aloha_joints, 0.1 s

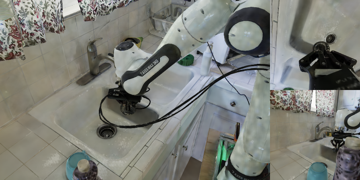R joints -7 8 -4 -132 -9 143 72, 521 -117 14, 2 -10 -99, 97 25 -1, 11. Camera 194 579 733, 30 -72 -62, -92 -39 0
[-0.126, 0.140, -0.070, -2.310, -0.149, 2.491, 1.256, 0.12]

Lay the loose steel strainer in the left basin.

[-0.109, 0.232, -0.070, -2.332, -0.166, 2.606, 1.319, 0.00]
